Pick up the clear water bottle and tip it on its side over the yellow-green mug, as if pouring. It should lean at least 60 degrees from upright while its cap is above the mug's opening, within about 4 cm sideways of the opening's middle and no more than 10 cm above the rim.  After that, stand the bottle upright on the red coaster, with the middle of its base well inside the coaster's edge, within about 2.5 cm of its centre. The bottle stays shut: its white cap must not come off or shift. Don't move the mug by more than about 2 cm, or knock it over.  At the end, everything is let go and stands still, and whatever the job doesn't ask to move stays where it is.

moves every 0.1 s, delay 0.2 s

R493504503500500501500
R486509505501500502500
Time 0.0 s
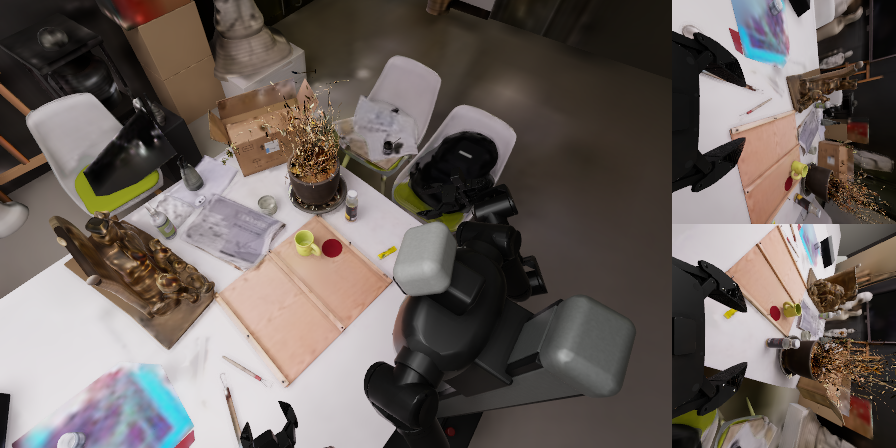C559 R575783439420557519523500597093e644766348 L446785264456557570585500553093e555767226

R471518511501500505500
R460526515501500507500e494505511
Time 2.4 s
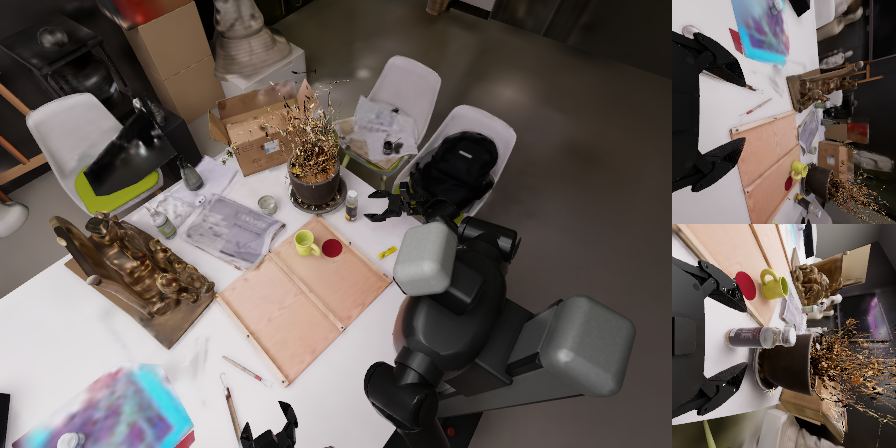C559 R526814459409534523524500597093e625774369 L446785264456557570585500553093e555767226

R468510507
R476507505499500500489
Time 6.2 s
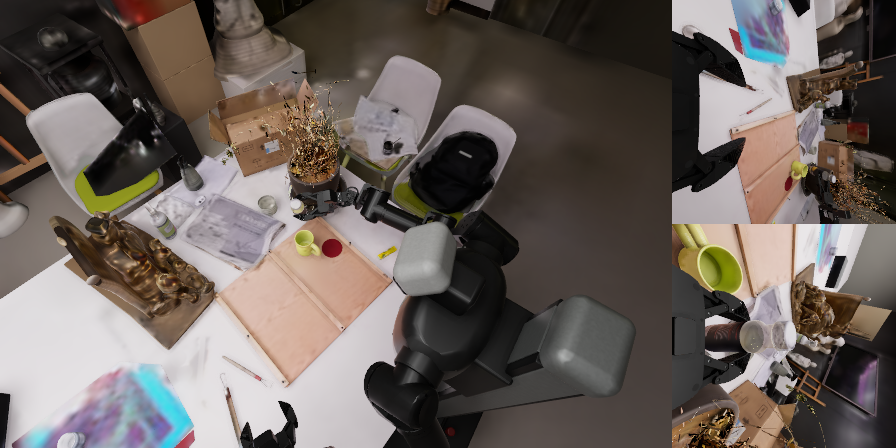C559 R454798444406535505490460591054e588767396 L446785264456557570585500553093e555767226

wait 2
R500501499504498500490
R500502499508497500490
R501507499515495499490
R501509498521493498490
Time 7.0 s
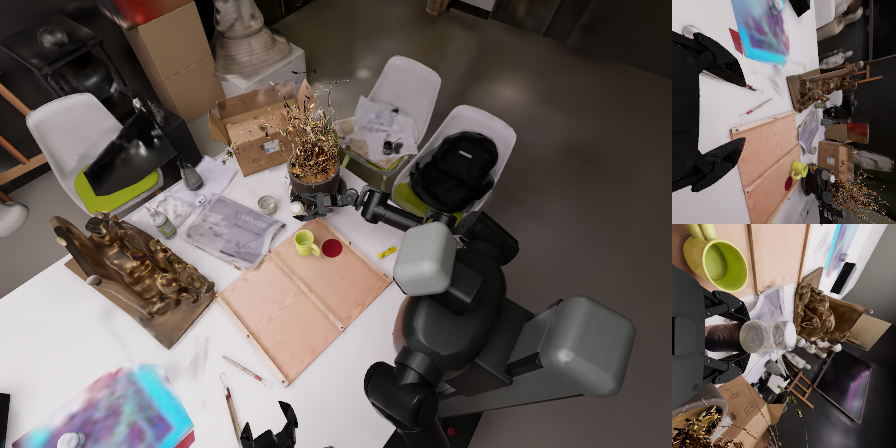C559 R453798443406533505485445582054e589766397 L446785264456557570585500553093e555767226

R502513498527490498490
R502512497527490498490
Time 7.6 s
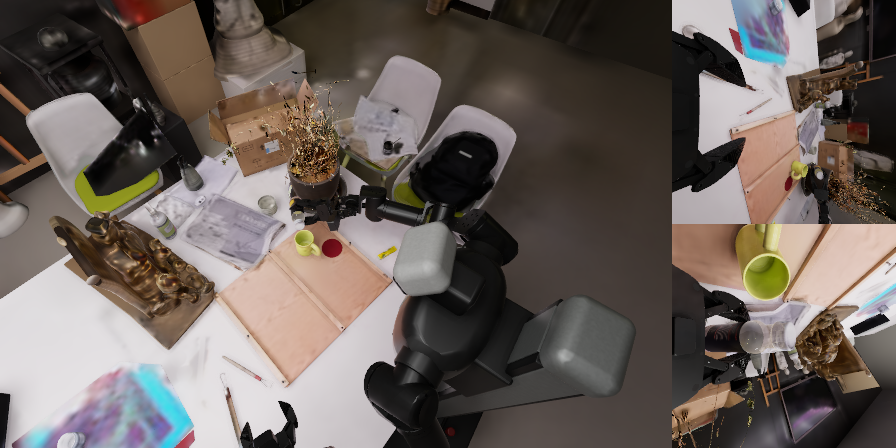C559 R453804441406533505470410533054e590761404 L446785264456557570585500553093e555767226

R501506501514496499490
R501503500509497499490
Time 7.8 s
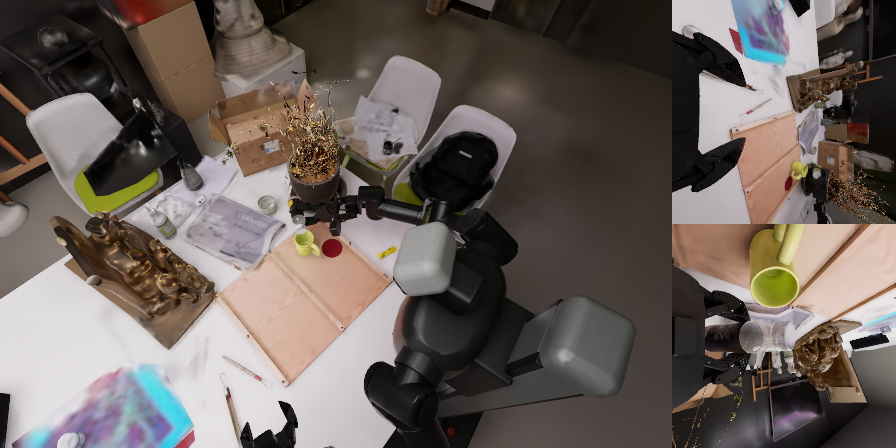C559 R453805440406533504468407516054e590760406 L446785264456557570585500553093e555767226

R501502502504499499490
R501500503
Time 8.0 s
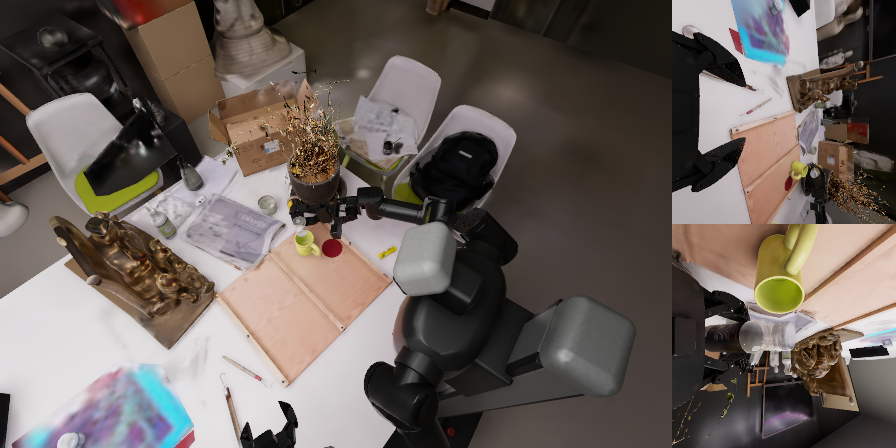C559 R453806439406534504467406507054e590759407 L446785264456557570585500553093e555767226

R501500502
R501500502
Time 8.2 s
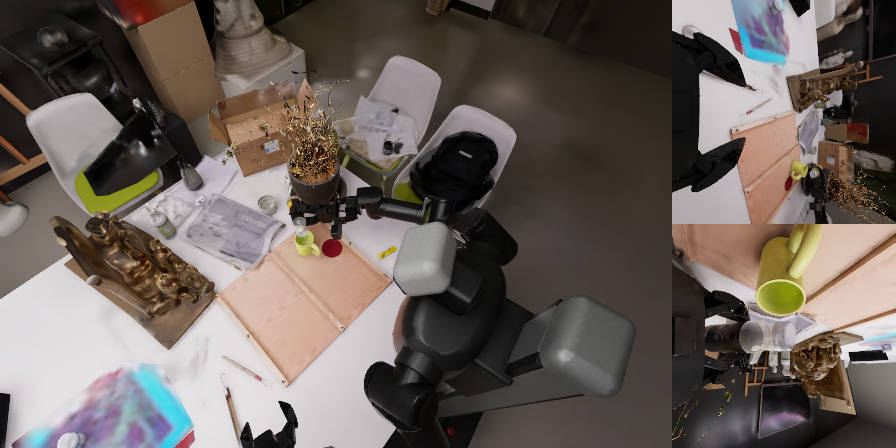C559 R453807439406534504466406504054e590759407 L446785264456557570585500553093e555767226

R501501502
R502502503
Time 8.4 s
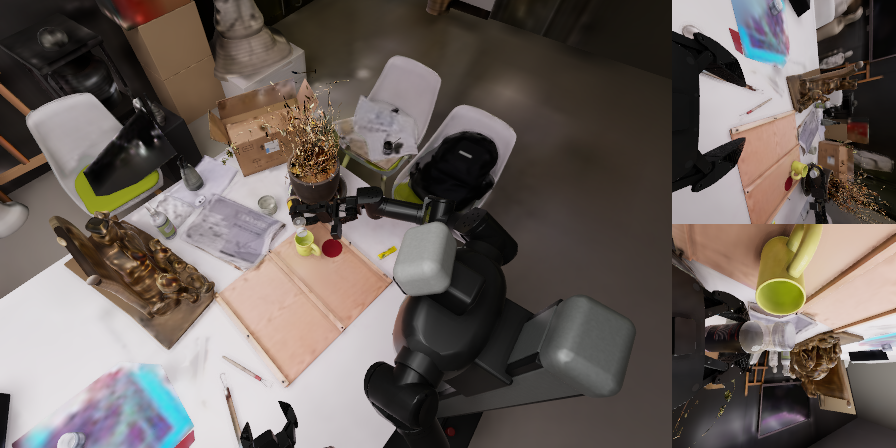C559 R453806439406534504466406504054e590759407 L446785264456557570585500553093e555767226

R502502502
hold
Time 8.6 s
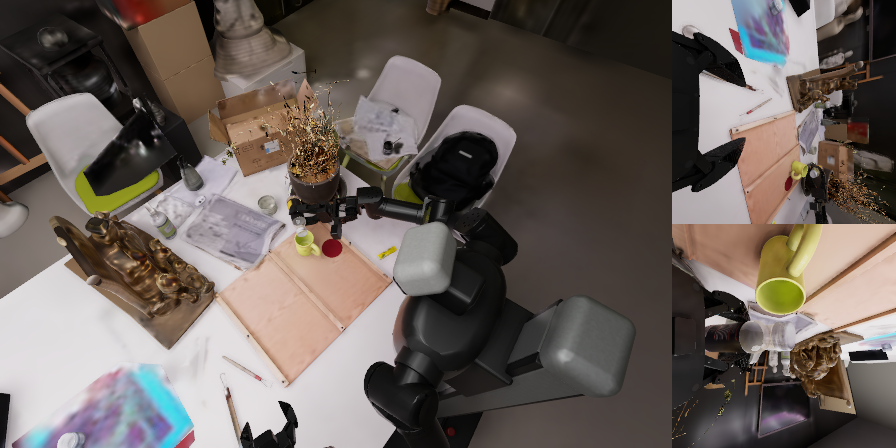C559 R453806439406534504466406504054e590759407 L446785264456557570585500553093e555767226

hold
hold
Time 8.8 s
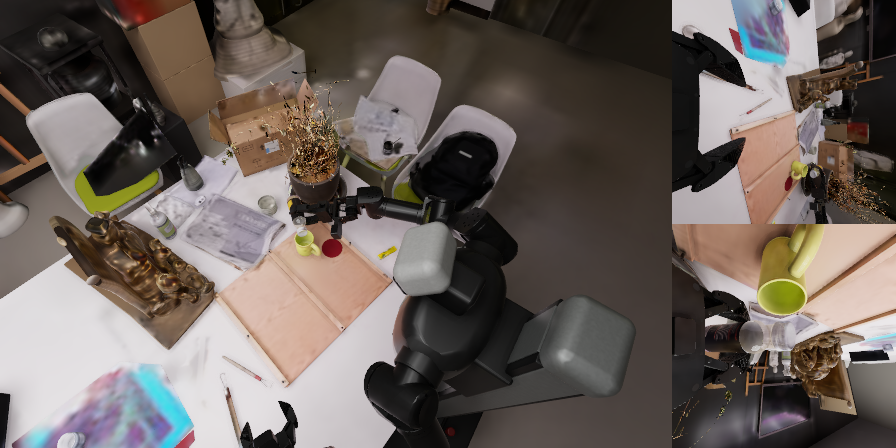C559 R453806440406534505466406504054e590759407 L446785264456557570585500553093e555767226

R503499498496501501490
R506499497492503501490
R514499494484506501490
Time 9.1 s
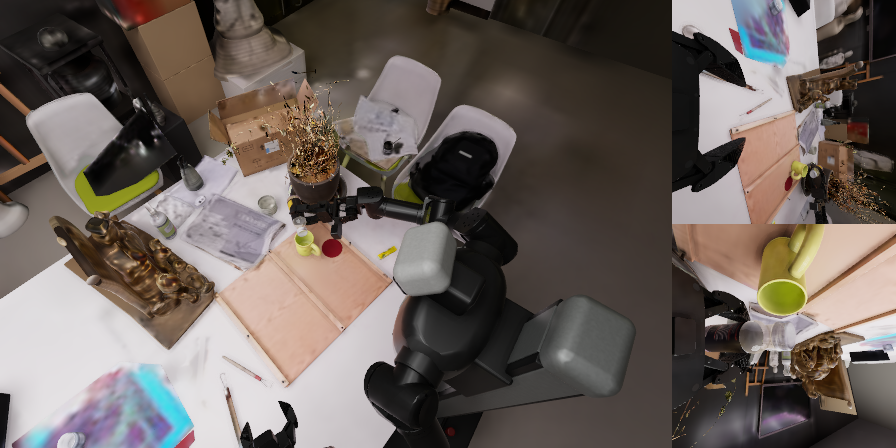C559 R453806439406534504467406505054e590759407 L446785264456557570585500553093e555767226

R519497491477509502490
R525498487473510502490
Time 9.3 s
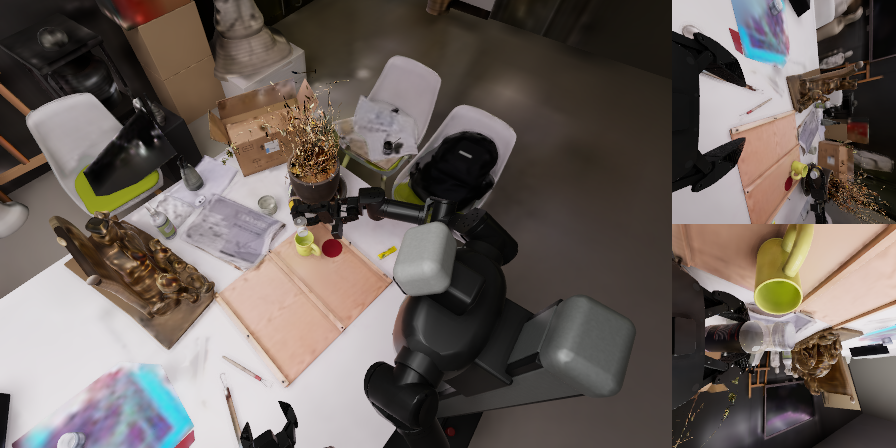C559 R455806439406533505468406514054e593761406 L446785264456557570585500553093e555767226

R528498485472511502490
R530499483472511502490
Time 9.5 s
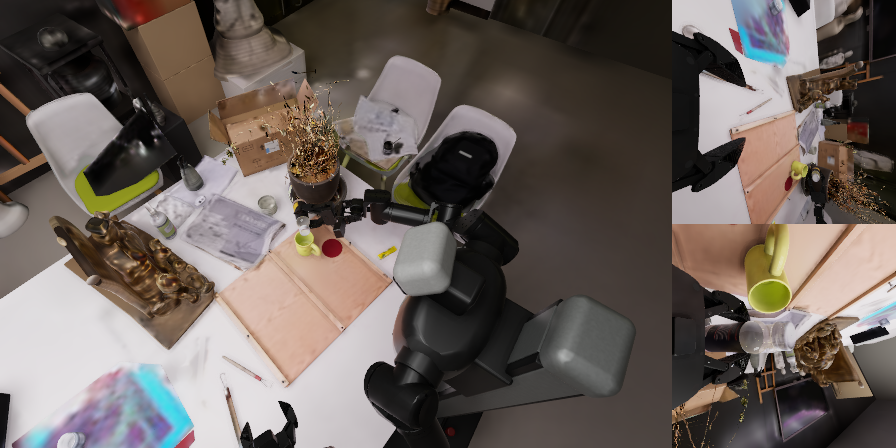C559 R459805437406533505471410533054e598764403 L446785264456557570585500553093e555767226

R530500481472510502490
R530501482471510502490
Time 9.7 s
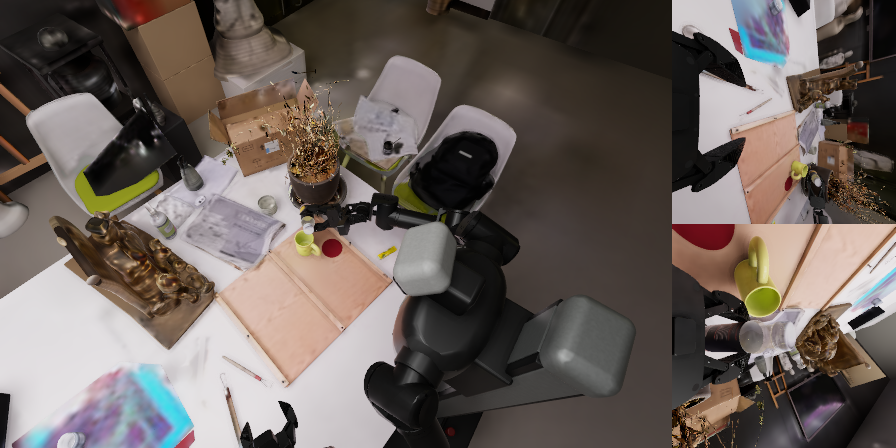C559 R465805434406533507475419553054e605767398 L446785264456557570585500553093e555767226

R529501484471511503490
R527504485472511503490e521513462
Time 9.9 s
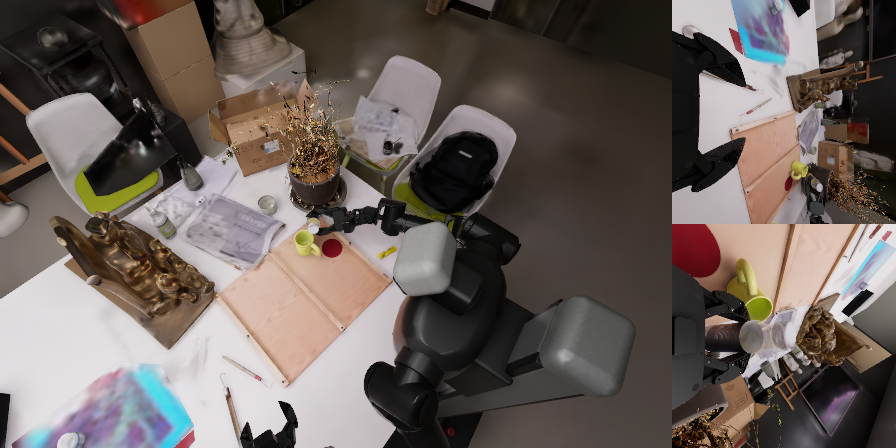C559 R469805431406533507479428566054e609769394 L446785264456557570585500553093e555767226

R526506485472511502490e517511461
R523508488471511502490
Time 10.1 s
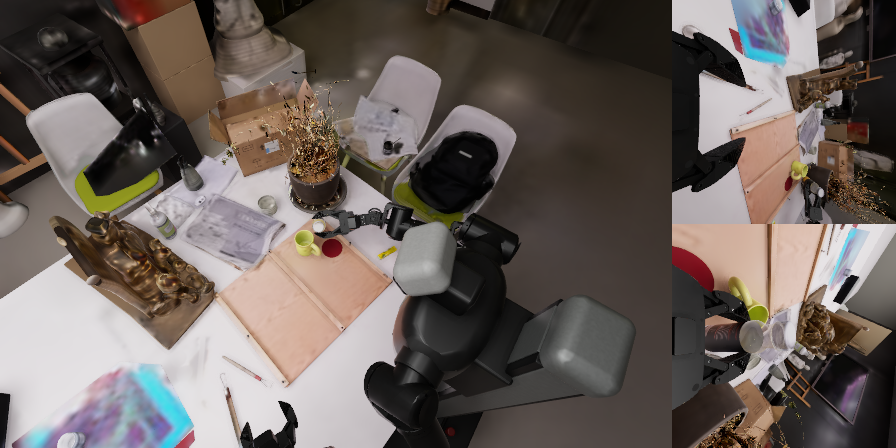C559 R475805428406533507487444582054e615771388 L446785264456557570585500553093e555767226

R521508490472511503490
R515510493476510502490
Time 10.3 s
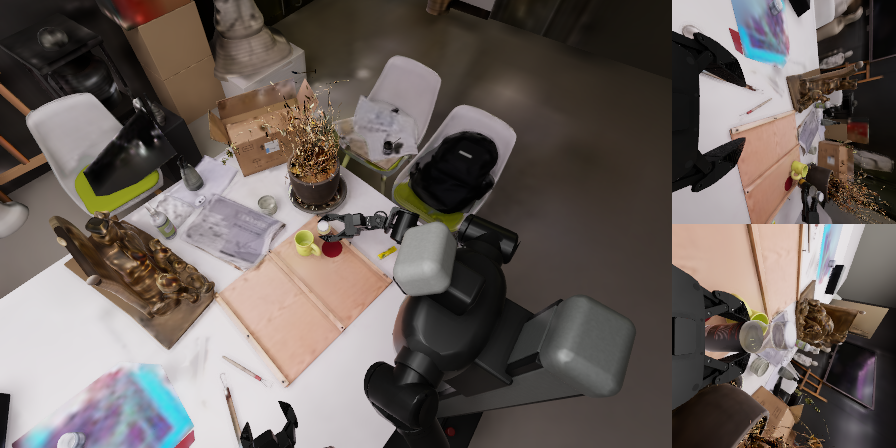C559 R480807425406533508494462592054e618774380 L446785264456557570585500553093e555767226

R511510494480508502490
R506510497489504501490e504499497
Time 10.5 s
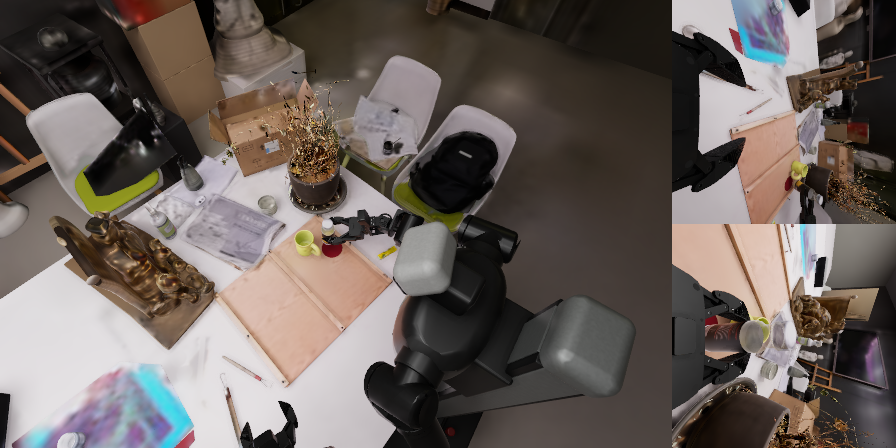C559 R485810423406534509504486599054e620775373 L446785264456557570585500553093e555767226

R504513498497501500490e506497506
R502510499
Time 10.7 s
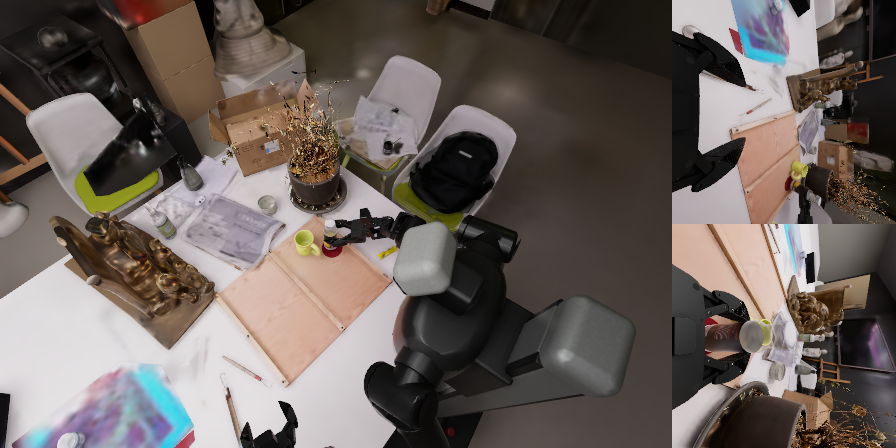C559 R487812422406534509509499600054e620776370 L446785264456557570585500553093e555767226

R500504497
hold
